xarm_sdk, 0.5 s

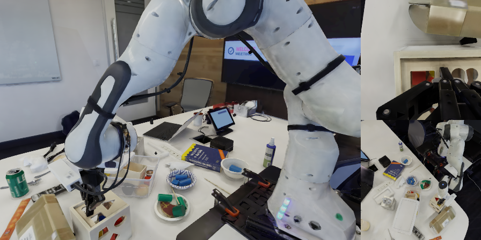R 450 428 145, -2 19 -98, 99 11 0, 0. Camera -97 557 635, 69 -65 -33, -68 -74 3
arm.set_servo_cartesian([450.1, 428.3, 144.6, -179.9, -10.9, 96.3])
arm.set_gripper_position(3)

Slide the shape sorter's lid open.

arm.set_servo_cartesian([450.3, 429.6, 140.7, -180.0, -11.6, 97.4])
arm.set_gripper_position(0)
